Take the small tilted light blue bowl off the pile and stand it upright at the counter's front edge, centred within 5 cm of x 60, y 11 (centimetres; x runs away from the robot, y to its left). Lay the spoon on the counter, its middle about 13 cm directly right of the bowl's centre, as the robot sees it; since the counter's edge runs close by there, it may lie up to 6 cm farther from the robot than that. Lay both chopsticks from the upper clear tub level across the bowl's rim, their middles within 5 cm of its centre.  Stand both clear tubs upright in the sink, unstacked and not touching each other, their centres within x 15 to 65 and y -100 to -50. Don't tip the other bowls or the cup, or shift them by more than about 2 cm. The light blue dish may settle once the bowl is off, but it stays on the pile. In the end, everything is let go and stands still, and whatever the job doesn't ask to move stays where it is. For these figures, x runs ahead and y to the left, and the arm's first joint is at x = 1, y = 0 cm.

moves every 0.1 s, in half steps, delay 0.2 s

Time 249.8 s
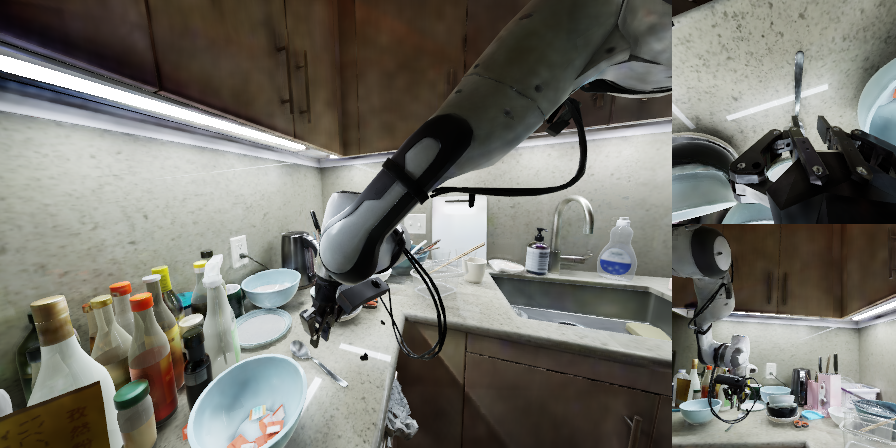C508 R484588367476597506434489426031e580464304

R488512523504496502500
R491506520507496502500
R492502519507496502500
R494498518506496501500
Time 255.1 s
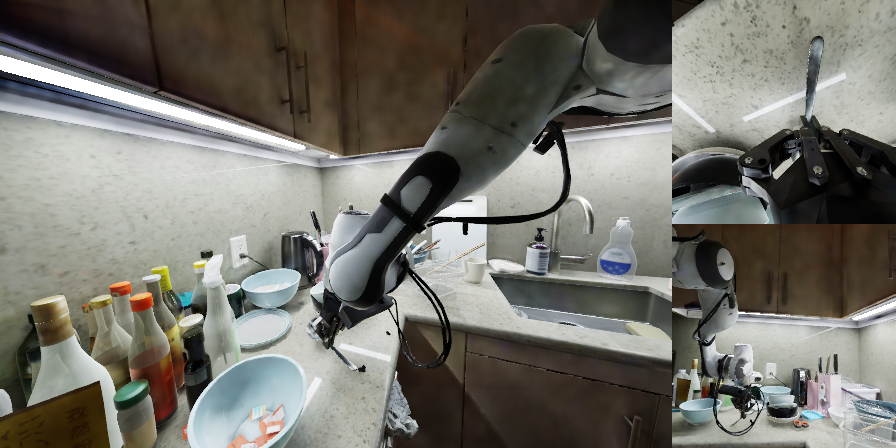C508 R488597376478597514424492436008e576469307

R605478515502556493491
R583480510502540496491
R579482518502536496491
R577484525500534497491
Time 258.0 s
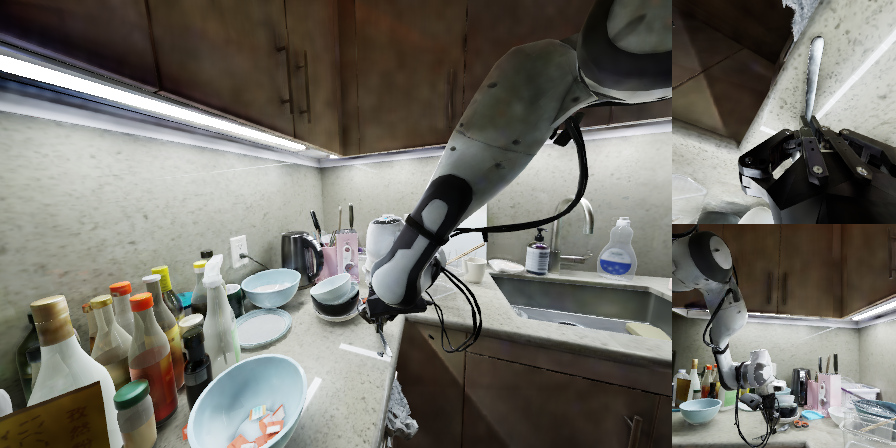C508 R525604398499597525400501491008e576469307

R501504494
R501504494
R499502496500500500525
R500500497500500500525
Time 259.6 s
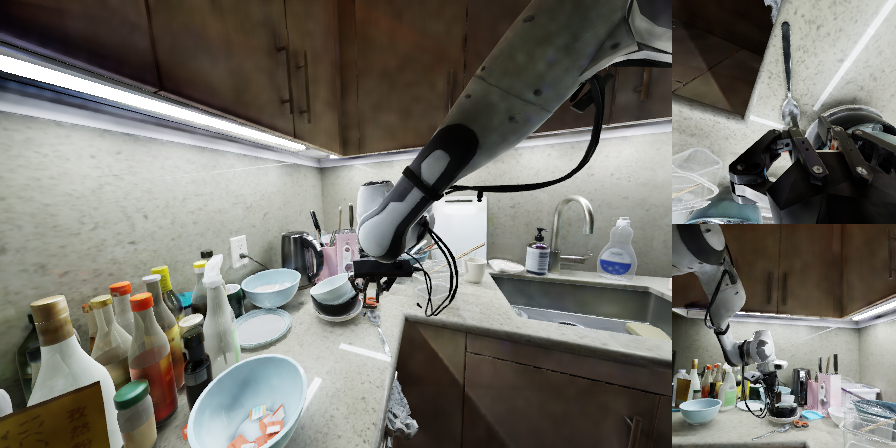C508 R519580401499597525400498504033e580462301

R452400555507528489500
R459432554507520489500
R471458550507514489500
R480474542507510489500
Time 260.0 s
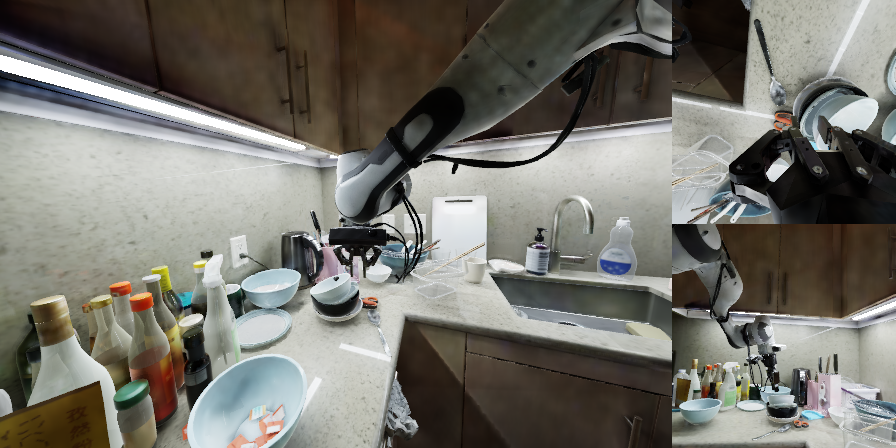C508 R512564405503597525402498517033e579461299

R485474535505508491500
R490472529505508491500
R492466525504508492500
R492466522504508492500
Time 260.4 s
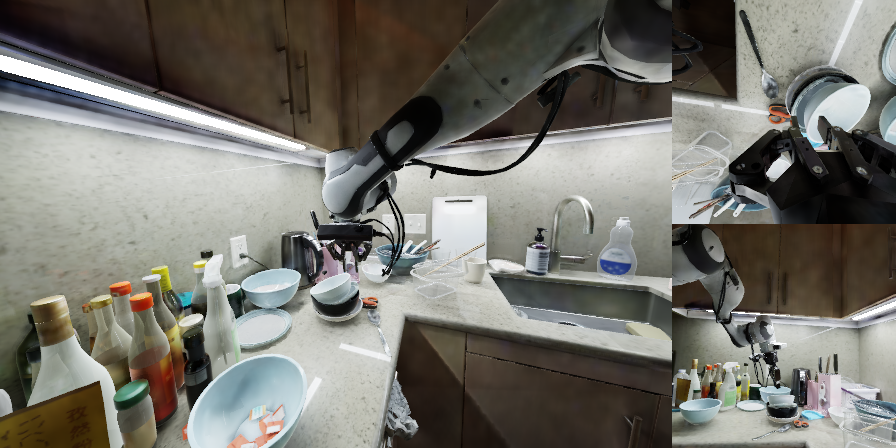C508 R507561410505596526403499522033e575466302

R492464519504506492500
R494466518504506492500
R499470514505504493500
R503472510503504495500
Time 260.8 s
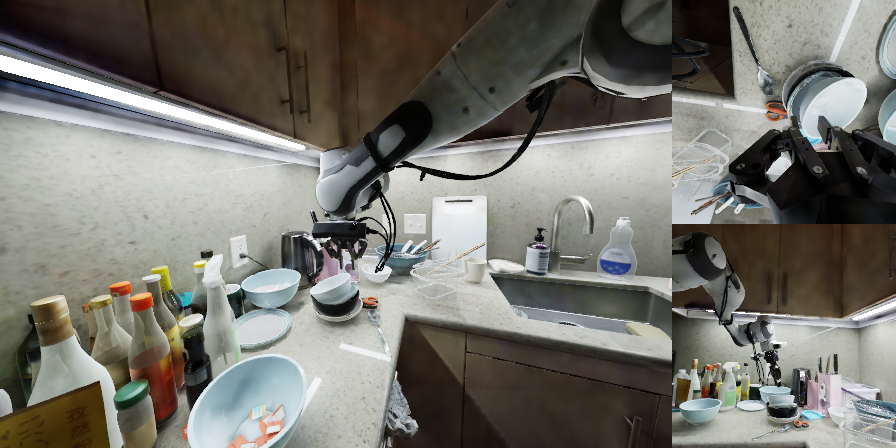C508 R504560413507596526403500525033e573469304

R506474508503504495500
R509474505503504495500
R509474505502504493500
R508474504502502493500
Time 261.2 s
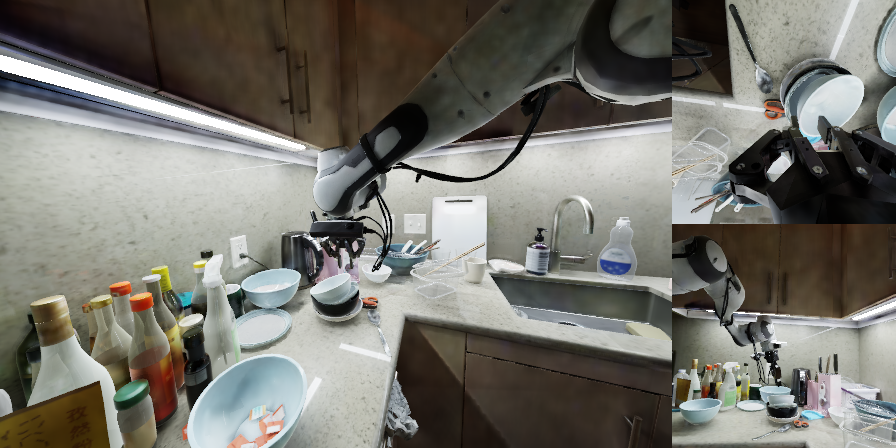C508 R503560414507596526403500525033e572470304

R507476502503502495500
R504484502
R504492499
R504498499
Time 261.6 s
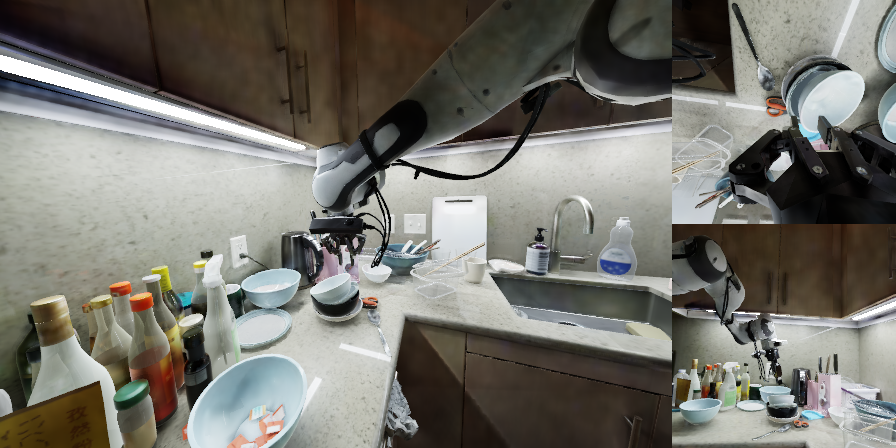C508 R504557414508596526404501527033e572470304

R504500499
R504500499
hold
hold
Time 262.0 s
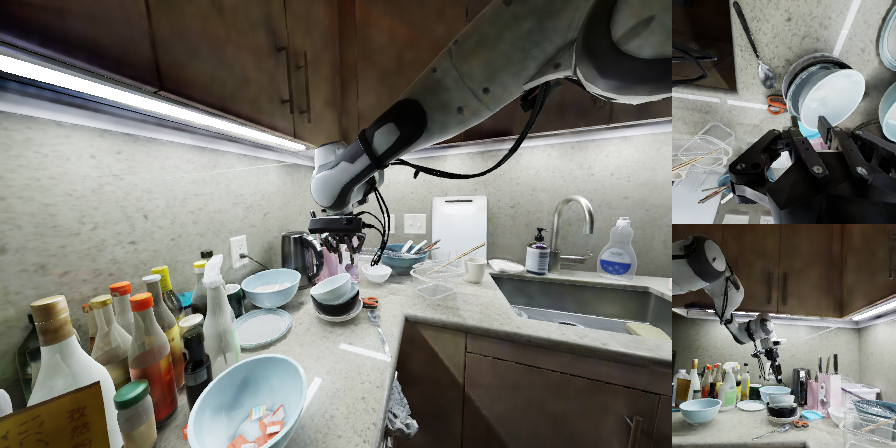C508 R504556415510596528404502527033e571470304

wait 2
R503528510
R505554525499500498500
R504558527
R502568534
R493564539
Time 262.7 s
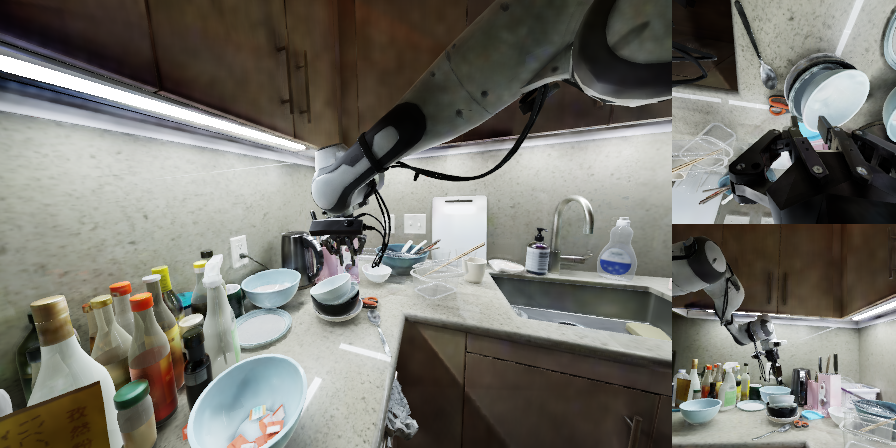C508 R506559415512596527404504527033e571471304

R489554540
R486548537502498506500
R485542533502496506500
R484536528502496506500
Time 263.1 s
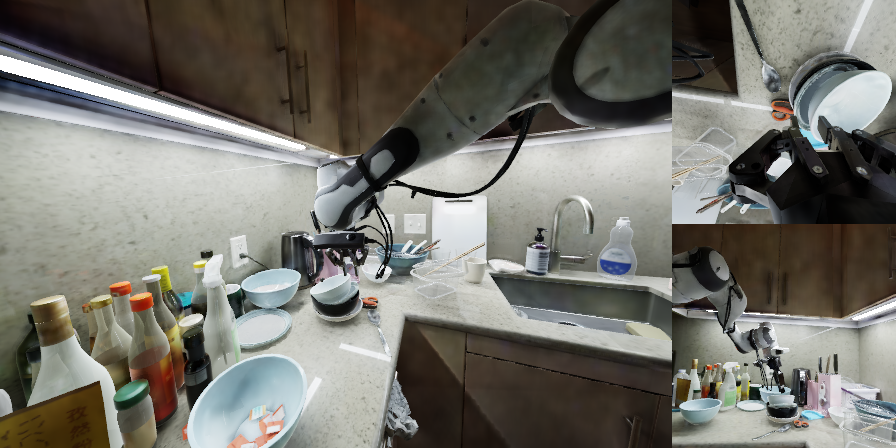C508 R508568417514595526404506528033e569475307

R483526524502496506500
R482522522501496507500
R485520523501498507500
R485520523501498507500
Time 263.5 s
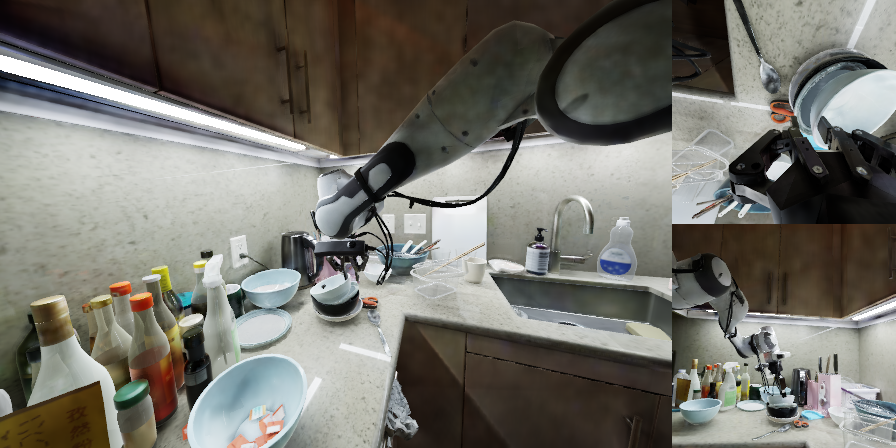C508 R508573419515595527404507528033e568478309

R484518521502498509500
R484520521502496509500
R482522519502496509500
R484518518501498507500
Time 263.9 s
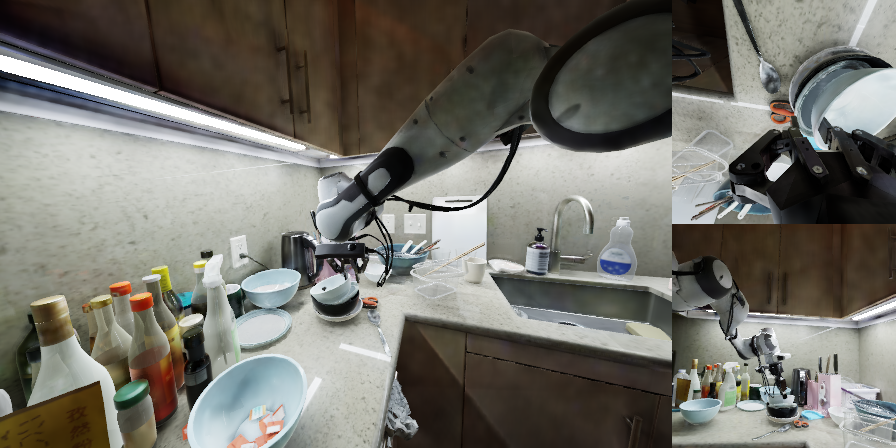C508 R508574420515595527404507528033e568479309

R484514515501498507500
R484510515501498507500
R483508514499498508500
R483506514499498508500
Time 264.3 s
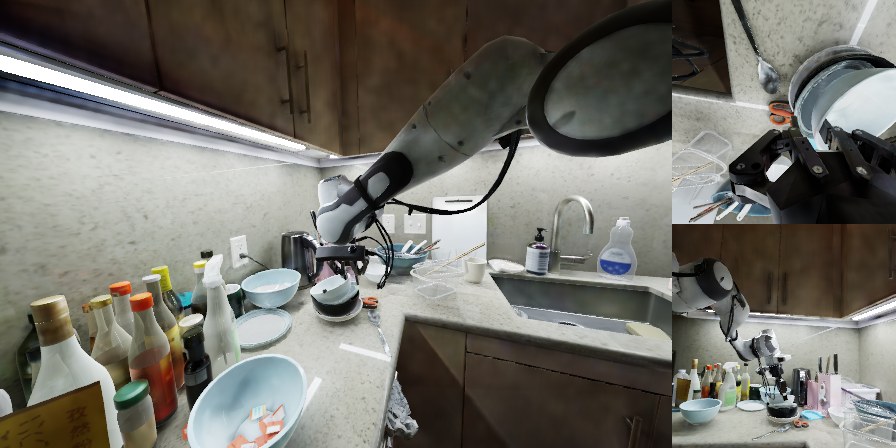C508 R509576420515595527404507528033e567480310

R483506514499498508500
R484508513501498507500
R488508510499498506500
R491506505
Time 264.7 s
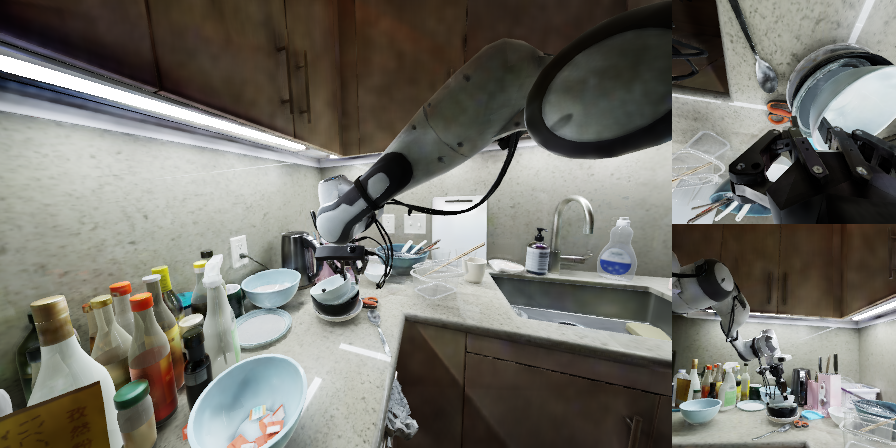C508 R508576422514595527404506528033e567480311

R494502499
hold
R500496497
R500498497
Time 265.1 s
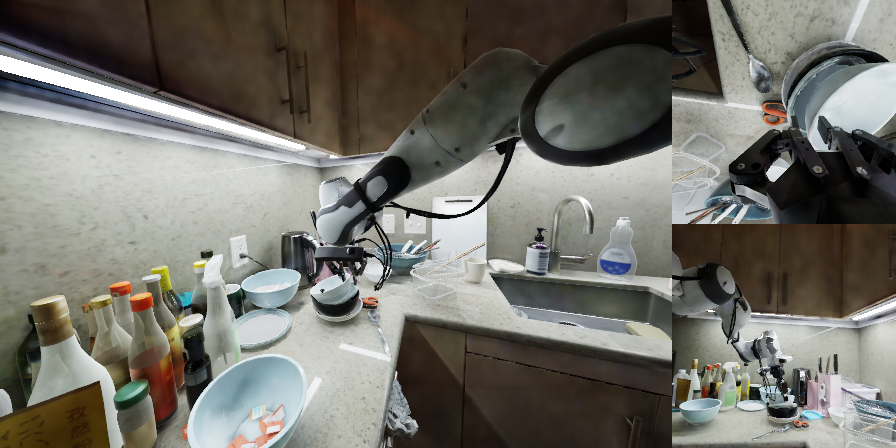C508 R506577423512596527404504528033e567482312

R503498497
R503498497
R503498497
R503498497
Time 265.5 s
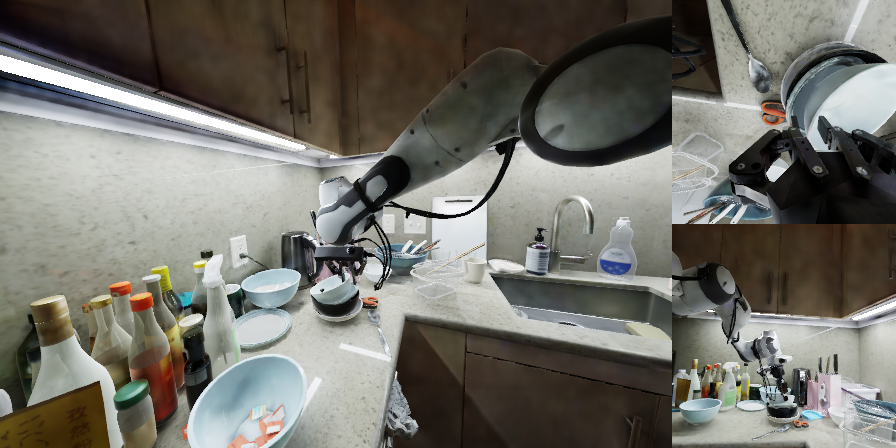C508 R506577423511596527404504527033e567482312

R503498497
R503498497
R503498497
R503498497
R503498497
R503498497
R503498497
R503498497
R503500497500500500467
R503500497500500500467
R503500497500500500469
R503500497500500500479
R503500497500500500488
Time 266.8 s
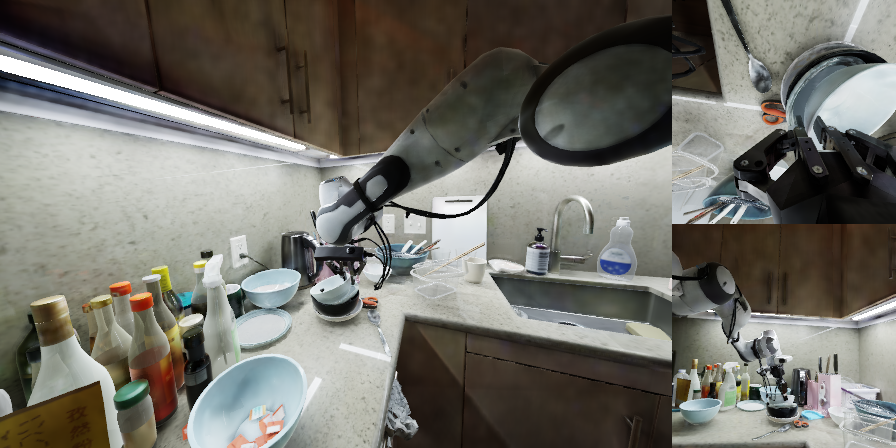C508 R506577423511596527404504527016e567482312

R503502497500500500494
R502480496501496502494
R501460494501492504494
R501422482499484508494
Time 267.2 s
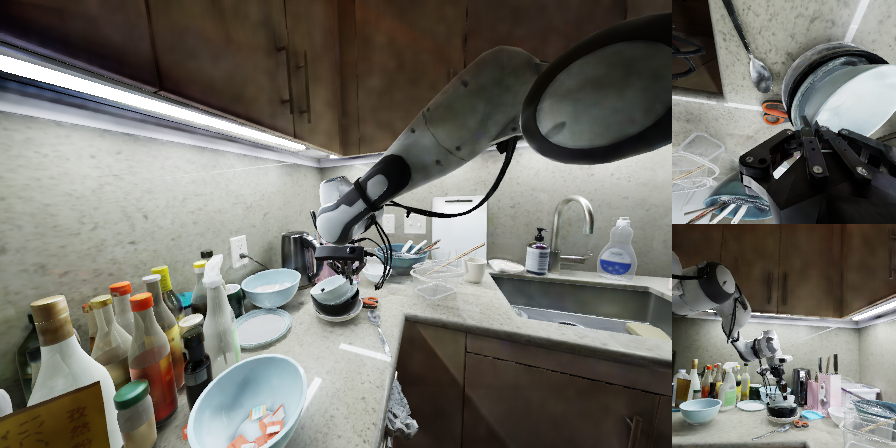C508 R506577422511596527404504527006e568481311

R503390469500476513494
R512402442499472518494
R521426418498470520494
R530456404498470520494
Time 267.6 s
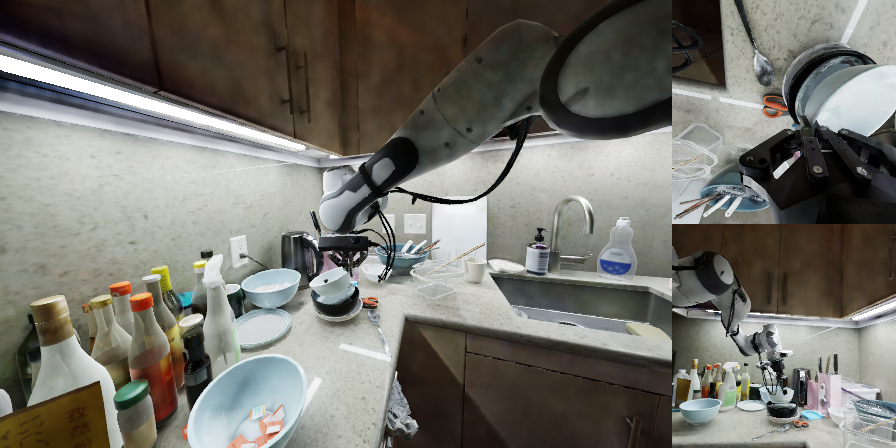C508 R507570422508596528402502521006e570477310

R534482393498468517494
R534496390499468518494
R536500389499468518494
R527498419500478513494
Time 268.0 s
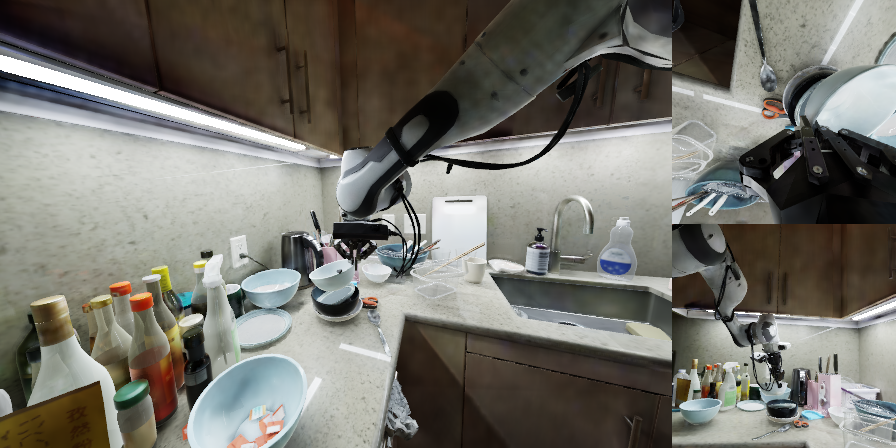C508 R510561410494596528400493504006e581461301

R528500423501478514494
R526506425503474516494
R524512424501472517494
R526530430502470519494
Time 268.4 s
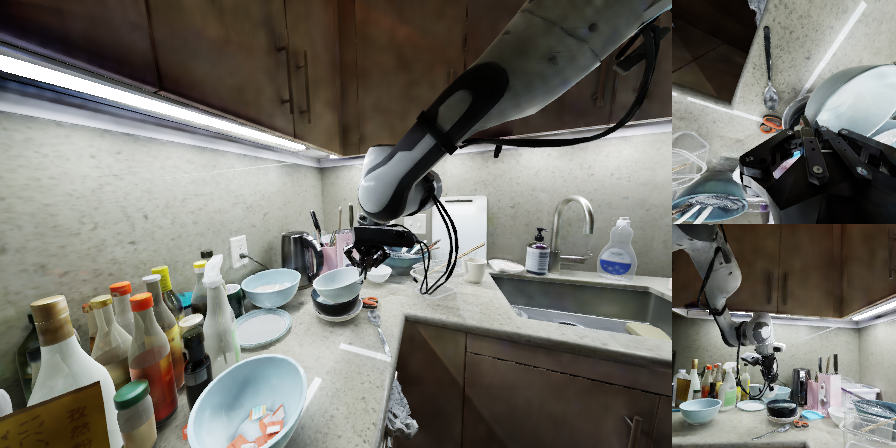C508 R514562398486596525401487493006e588454295

R522544438502468519494
R519552451504470517494
R512564467504474515494
R505572481506476513494
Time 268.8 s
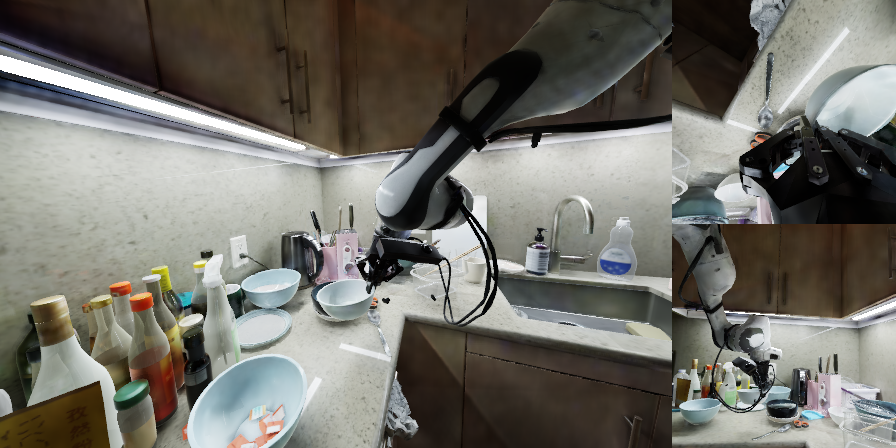C508 R518569385472594521406477477006e594450291

R498574491504478512494
R493580501503482510494
R489578506502488509494
R486562511503492507494
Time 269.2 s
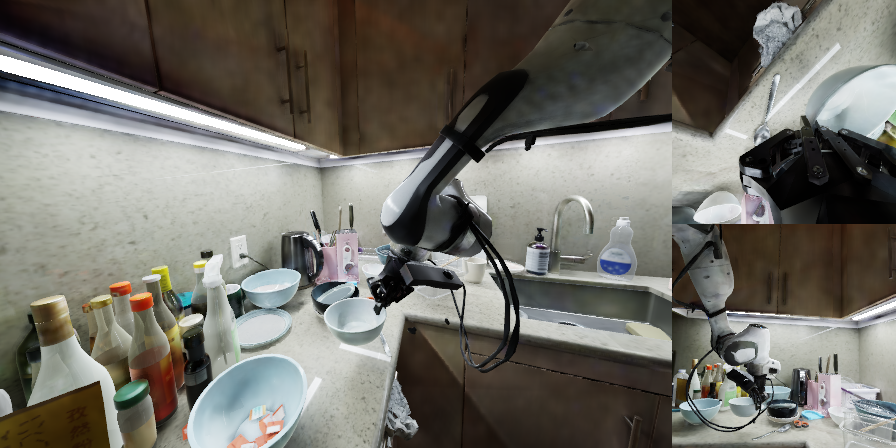C508 R521579378464592517411472465006e595451293

R483552514502496506494
R480540514
R479530515
R477526516
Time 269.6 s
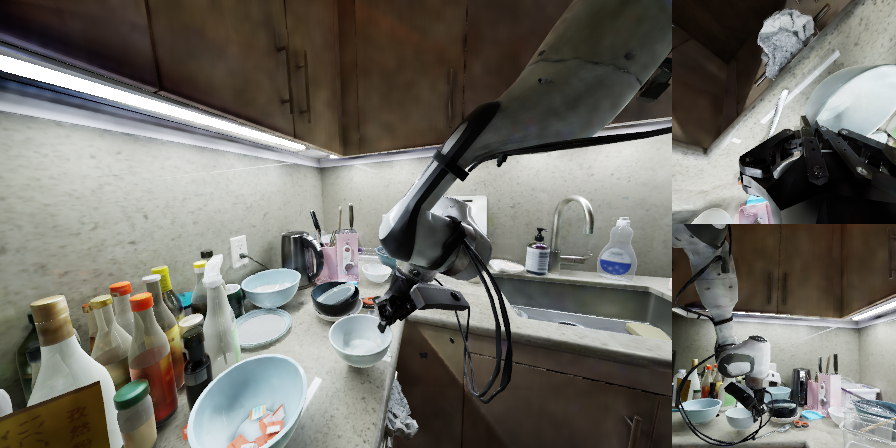C508 R523589376462591516413470461006e594454299

R478522518
R478520520
R478520520
R478520520
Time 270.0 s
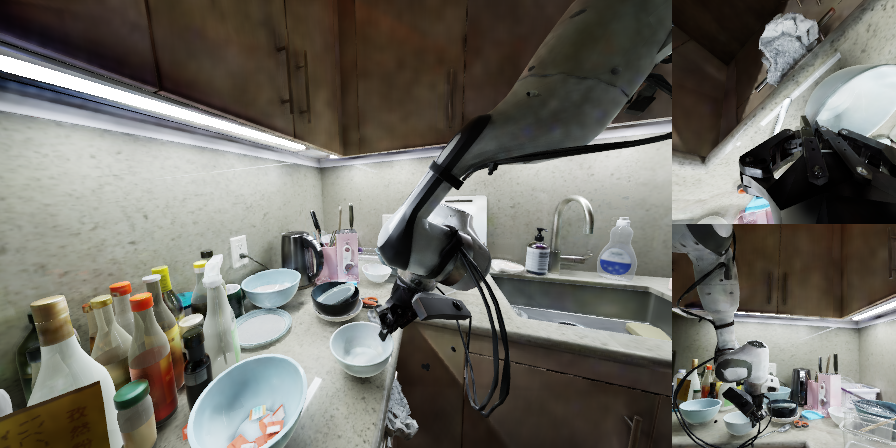C508 R523593375462591515413470460006e593456302

R476514522
R476512522
R476510522502502506494
R475506523502502506494
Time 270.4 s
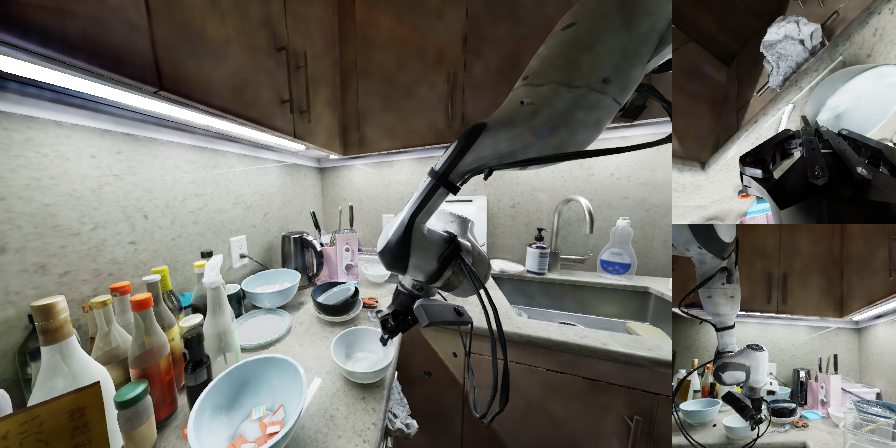C508 R524596374462591515413471460006e593457304

R475506523
R478506523
R478506523
R478506523
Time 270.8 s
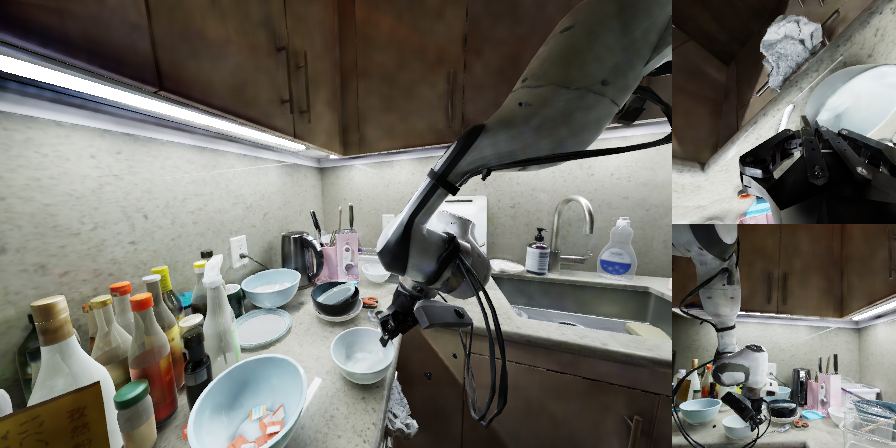C508 R524597374462591516413470460006e593457304

R479506522
R483504517
R489504512
R495502504
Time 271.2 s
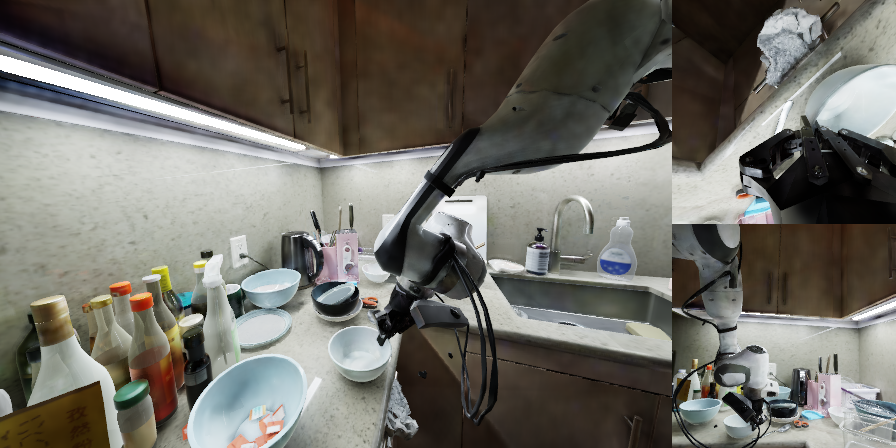C508 R522597376461590516413469460006e593458306

hold
R502500496
R503500495
R503500495
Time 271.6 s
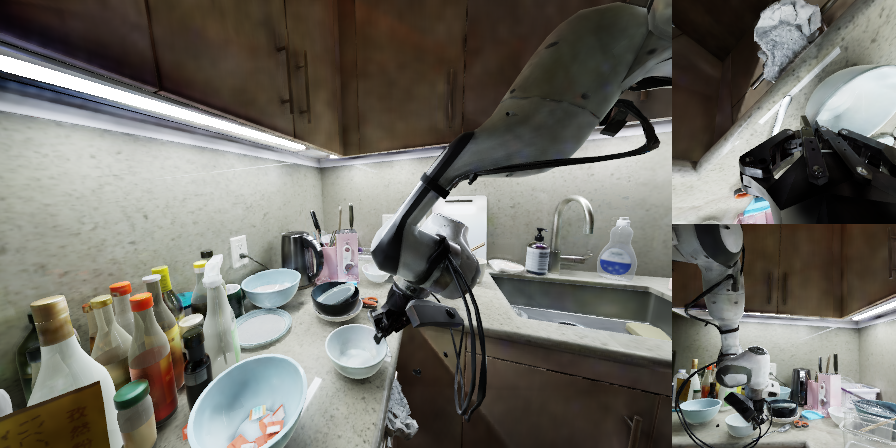C508 R520597378459590517414468461006e593460308

R503500495499500498526
R503498495499500498526
R503498495499500498525
R503498495499500498516
R504470502499500498507
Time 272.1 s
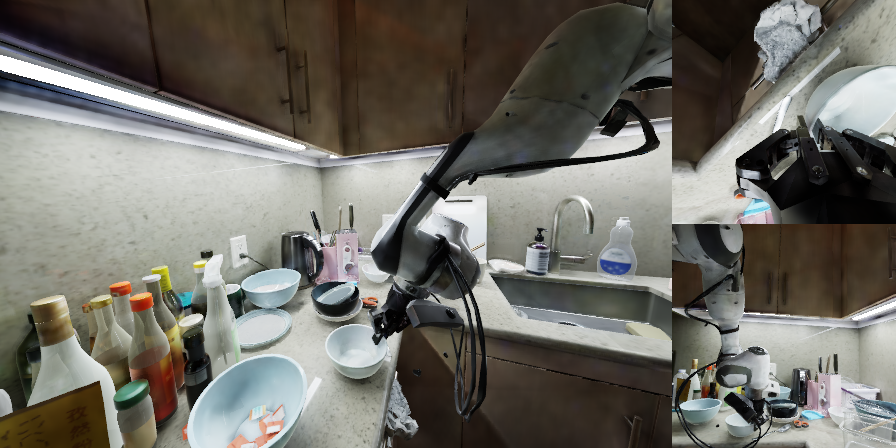C508 R520597378460590517414468461019e593460308

R506440508
R520404522500510497500
R532376533499520496500
R550384537497534493500
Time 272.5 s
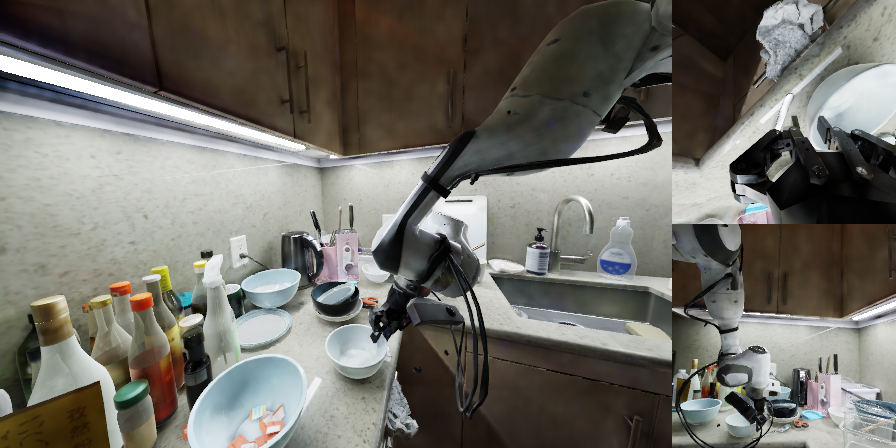C508 R521595379460590517413470461031e593458306

R562406532497544490500
R568432527496550488500
R570452526496554488500
R570460529496554488500
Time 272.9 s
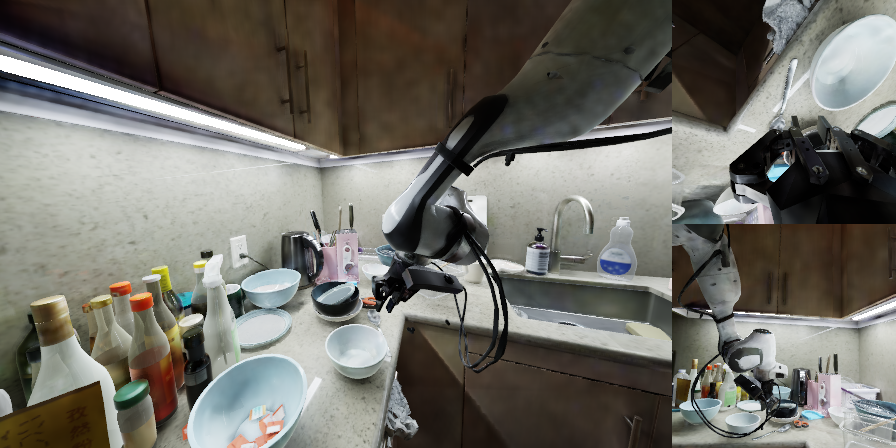C508 R526581387465591524408472472031e594453297

R569460531496556488500
R569458534496556488500
R569456537496556488500
R567454541496556488500
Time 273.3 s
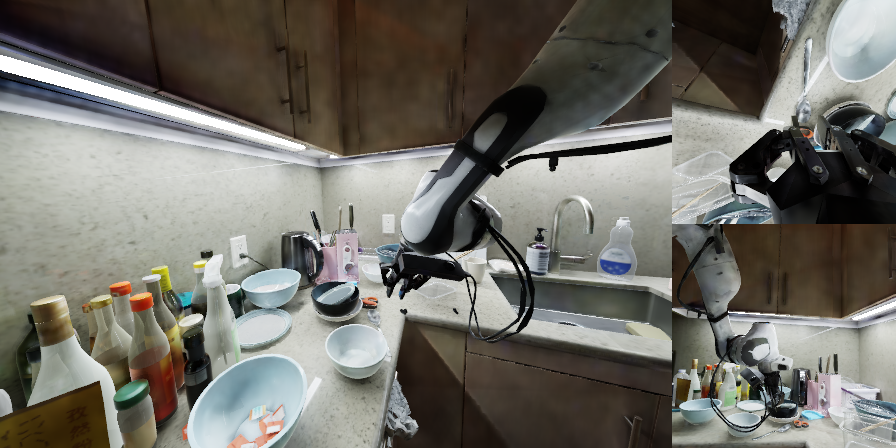C508 R536575394478592531402478496031e595451292

R566452547497556487500
R566452550497556487500
R566452552499558486500
R566454552499558486500
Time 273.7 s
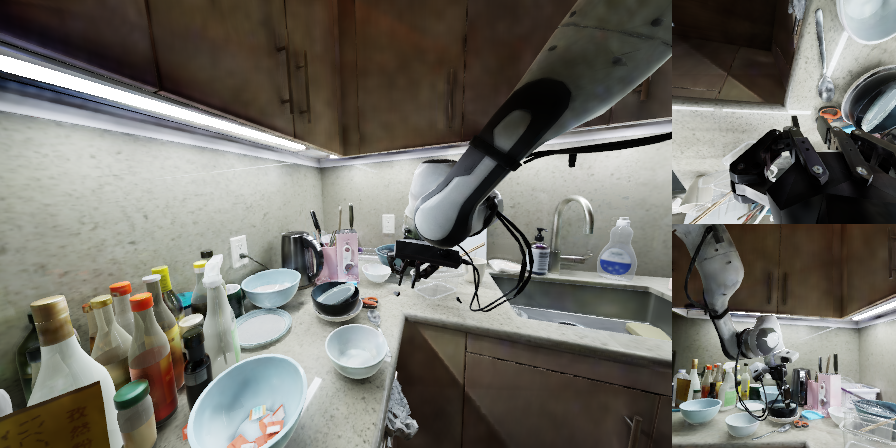C508 R547569401494594534405484526031e596450290

R567454554500558484500
R568458558502558483500
R568460561501558482500
R568462566502558480500
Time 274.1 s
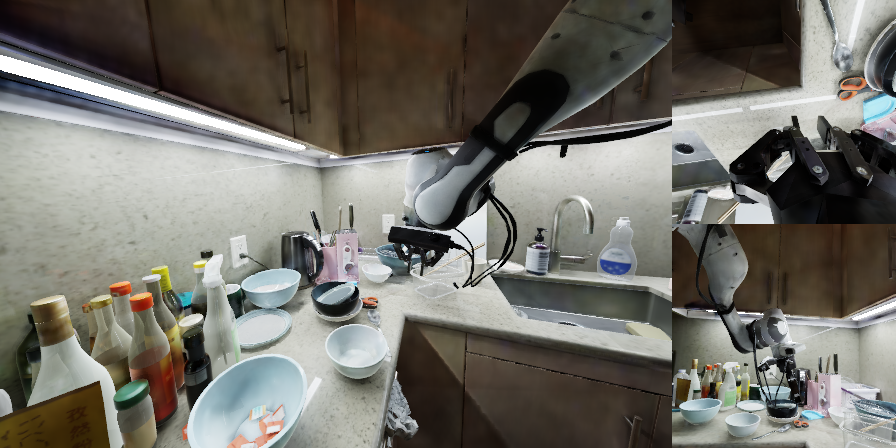C508 R556563407507594533415489551031e596450291

R570464567502558480500
R571466569502558480500
R572466570502558477500
R573468572501558479500
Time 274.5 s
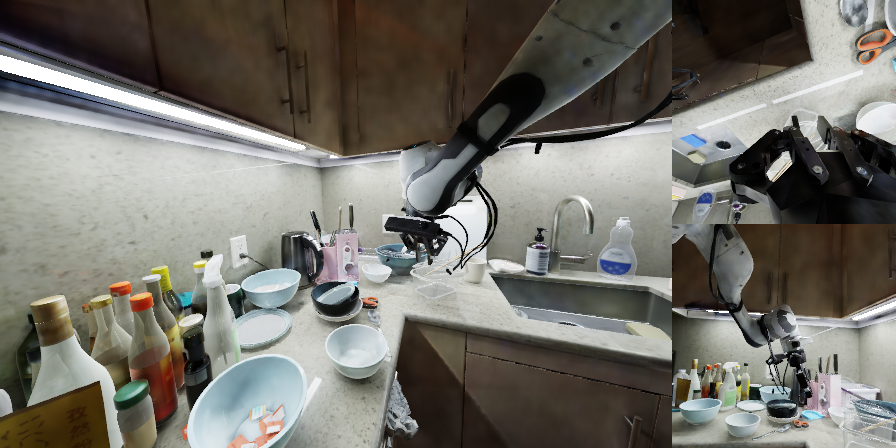C508 R566558414521594528431494572031e593452293

R576472575502558480500
R577478576502558483500
R579482578502558483500
R555488561500544487500
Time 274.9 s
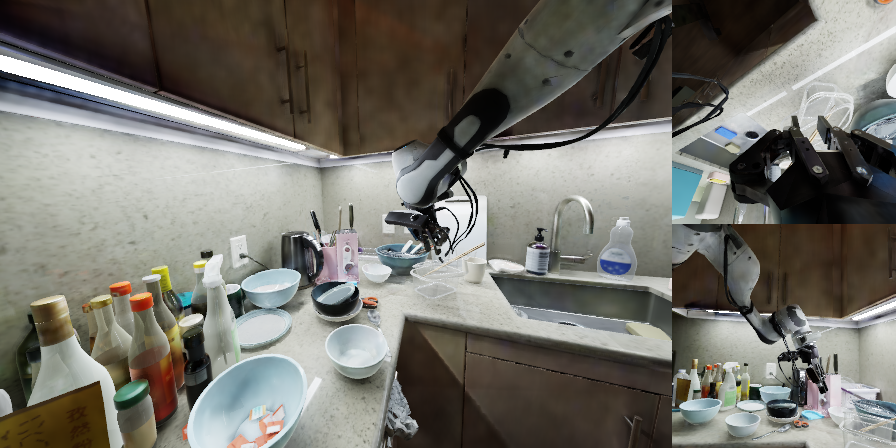C508 R577553423535591521452498587031e588457299

R552492561500544487500
R555494561500546487500
R547494552501540489500
R556496560501540489500
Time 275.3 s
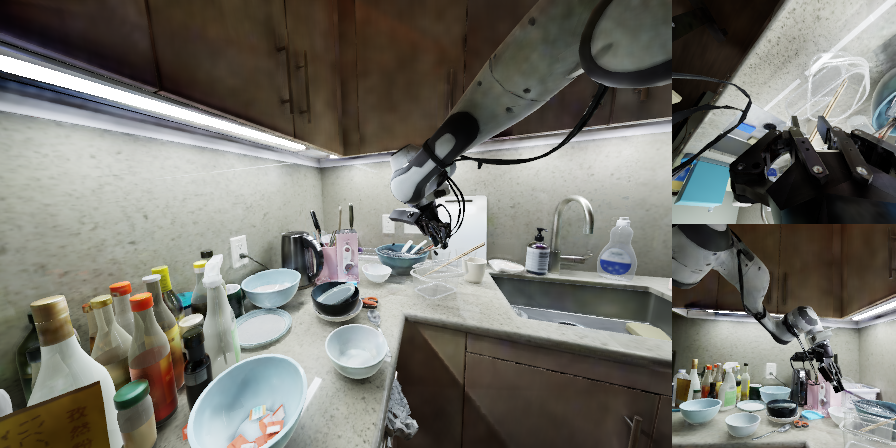C508 R587551431544589513471500596031e584464308

R562498563501544489500
R554496557500540490500
R558498562500540490500
R555502561501540489500
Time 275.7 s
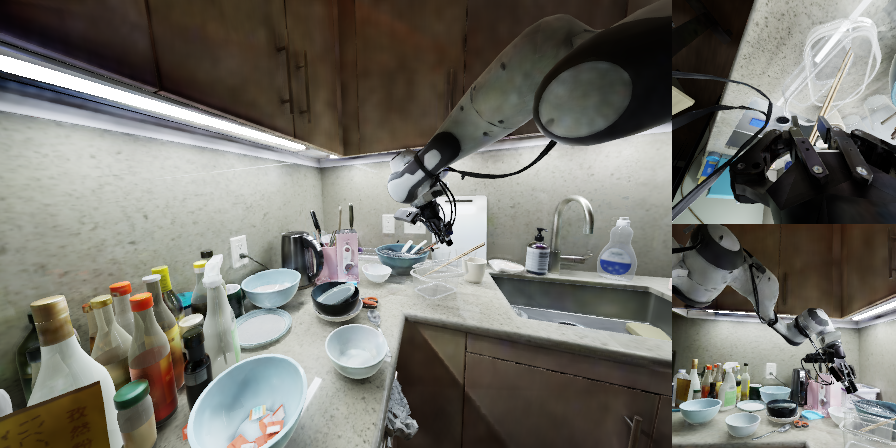C508 R594551436549587505487501599031e582472316

R551502559501538489500
R535504546501528492500
R524506540502522493500
R511506527502516496500
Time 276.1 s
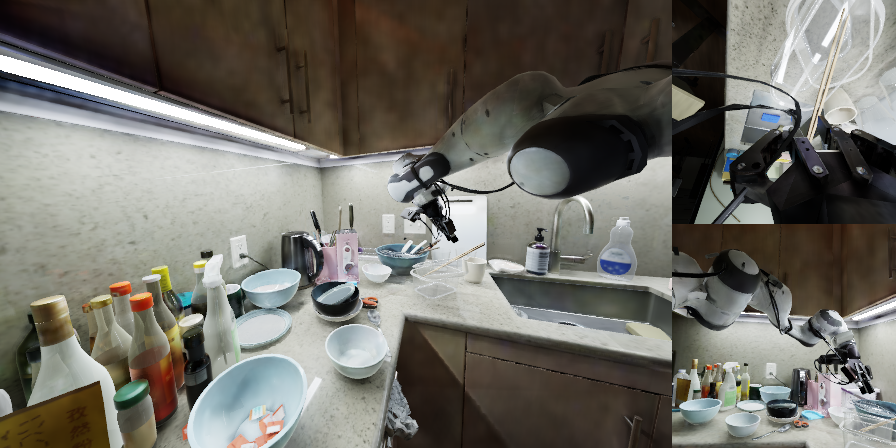C508 R605550444553585495507502600031e586488329

R510502525502516496500
R516502520509514498500
R514502514507512499500
R508500507506510501500
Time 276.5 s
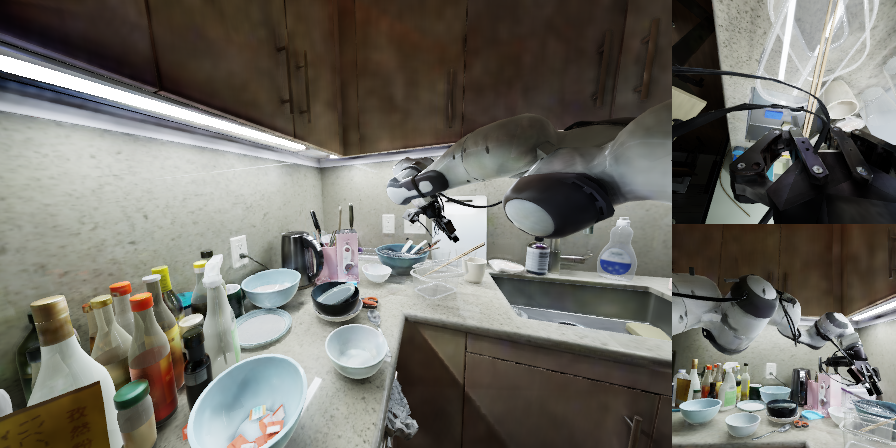C508 R608551448555583491513501599031e592501337

R502498499504508502500
R497496497503506503500
R498498494503506503500
R499498493501508504500
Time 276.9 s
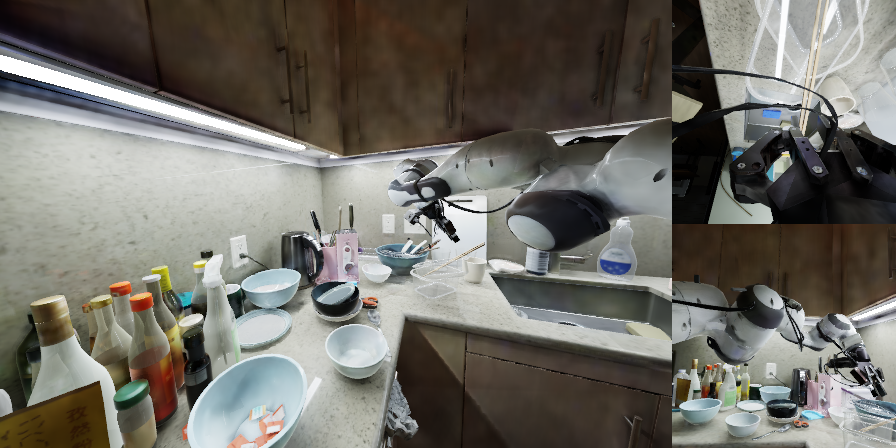C508 R609552450556582493515499599031e595507340

R502500496501506502500
hold
hold
hold
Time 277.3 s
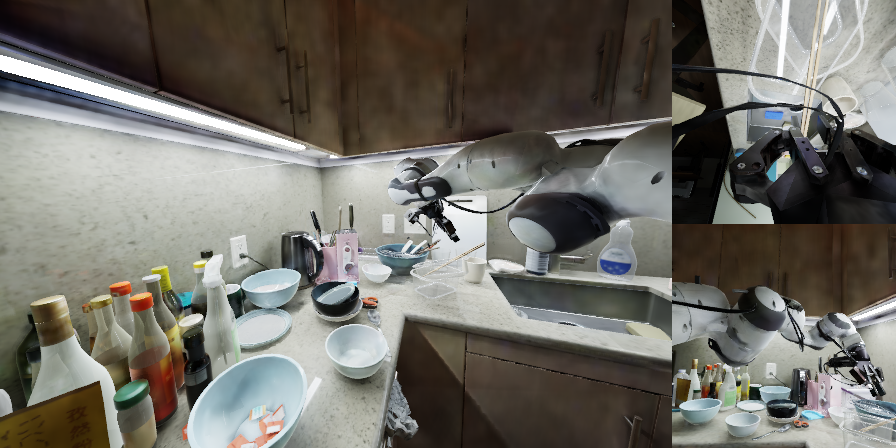C508 R609551450555583492517498598031e596508340

hold
hold
hold
hold
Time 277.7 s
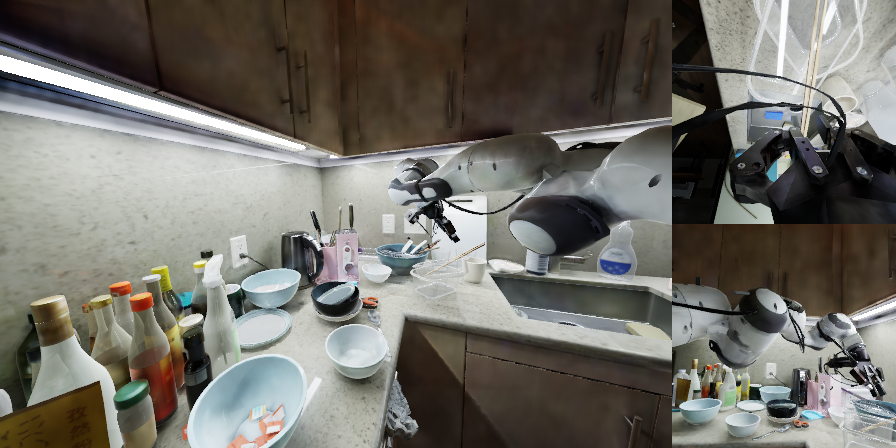C508 R609552450555583492518498598031e597509340

hold
R518506501501504514505
R531512503503506526505
R535514502503506529505
R547516501506508539500
R546520493505510547500
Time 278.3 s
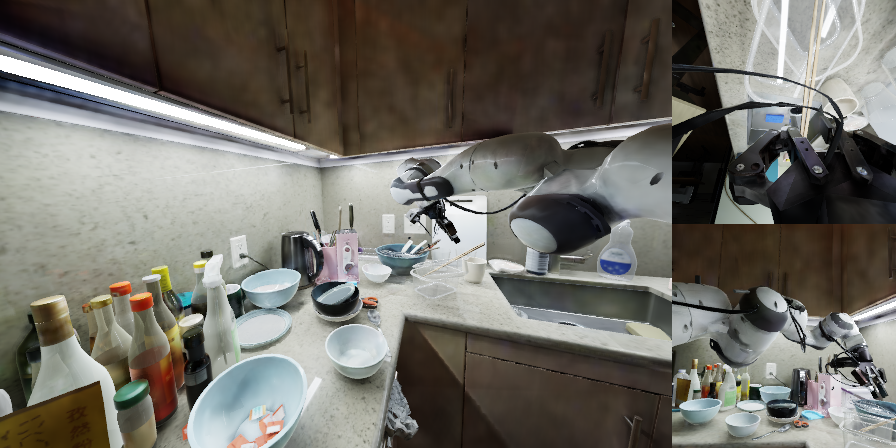C508 R610553450553585491519498598035e598508341

R544530488504508546500
R540536486503504542500
R527536486502500532500
R512538483501498520500
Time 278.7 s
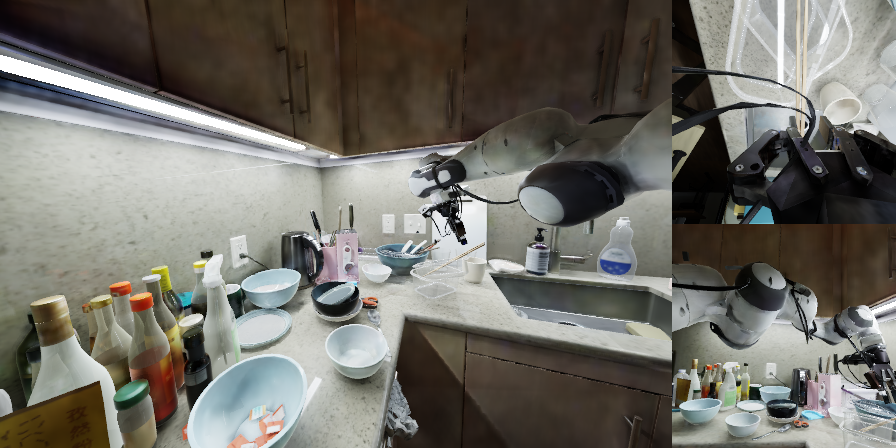C508 R619556453534594493527498596037e601497338

R500534484500496513500
R496530485499494508500
R496522488501494507500
R497518490501494504500
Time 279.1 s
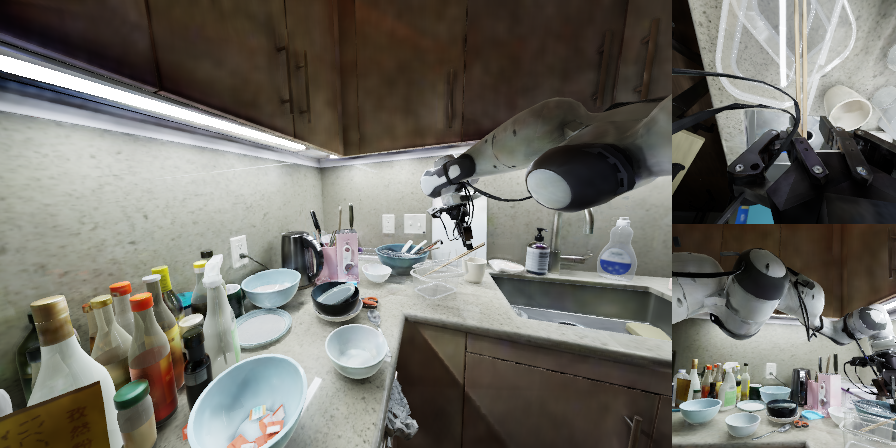C508 R623560452526596492529500596037e603493337

R500516490501494504500
R500514490501492504500
R500514490501492504500
R500516490501494504500
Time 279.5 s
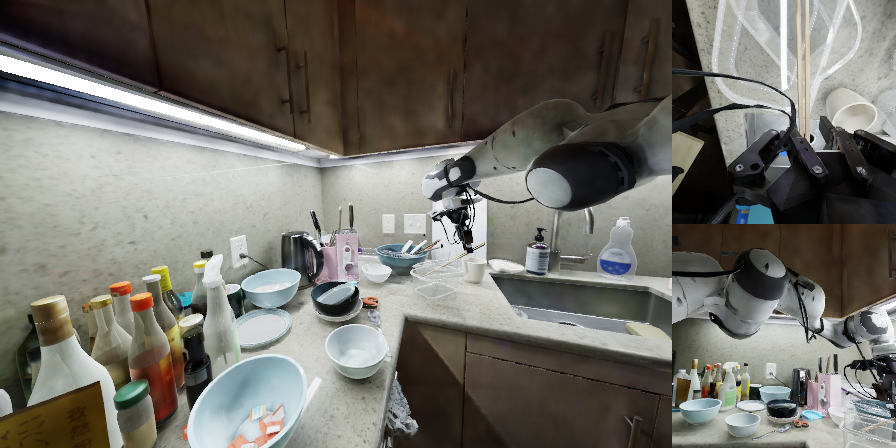C508 R623564452524597492529500596037e603492337

R498510491501494504500
R495506491501494504500
R497502493501494502500
R497500493501494502500
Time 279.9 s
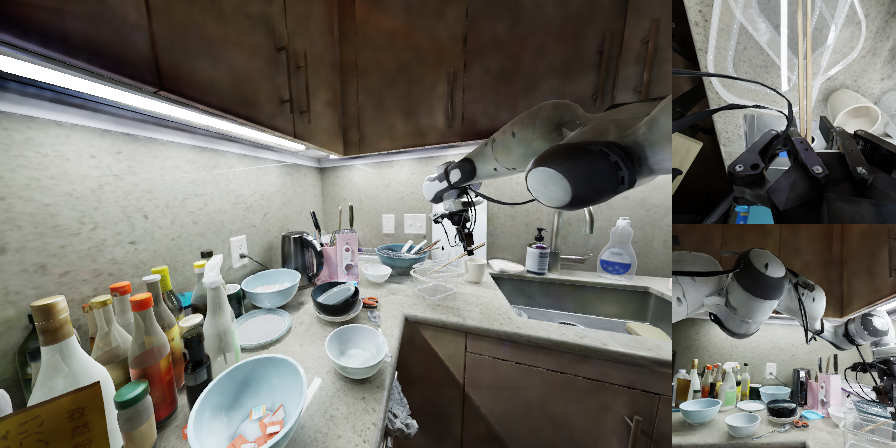C508 R624566451524597492529501596037e603492337

R497500493501494502500
R497500493501494502500
R498502488500494503500
R503506485
R509512485
